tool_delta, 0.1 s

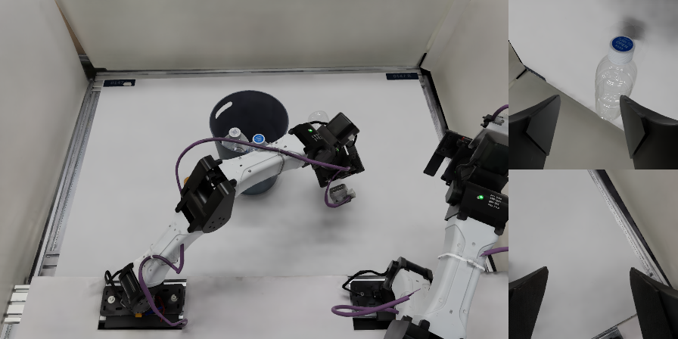R 431 703 418, 38 54 75, 89 1 -46, 85. L 212 848 547, 48 84 25, -84 52 -14, 66. Camera 960, -1 86 51, 100 2 0

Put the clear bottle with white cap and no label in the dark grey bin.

R502500499500501500501 L495507512493484501499
